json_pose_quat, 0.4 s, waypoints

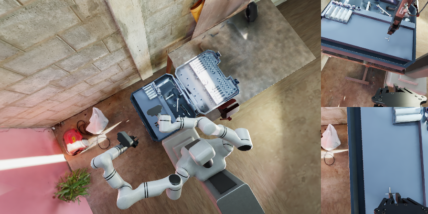R 333 118 90, 5 7 -100, -5 -100 -7, 12. L 314 325 128, 1 -41 -91, -97 -24 10, 19. Camera 320 122 1086, 11 -6 -99, -51 -86 0
{"right": {"position": [0.333, 0.118, 0.090], "rotation": [0.035, -0.999, 0.025, -0.024], "gripper": 0.012}, "left": {"position": [0.314, 0.325, 0.128], "rotation": [0.164, 0.775, -0.596, 0.129], "gripper": 0.019}}

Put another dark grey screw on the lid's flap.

{"right": {"position": [0.328, 0.123, 0.086], "rotation": [0.029, -0.999, 0.020, -0.028], "gripper": 0.011}, "left": {"rotation": [0.164, 0.776, -0.595, 0.129]}}
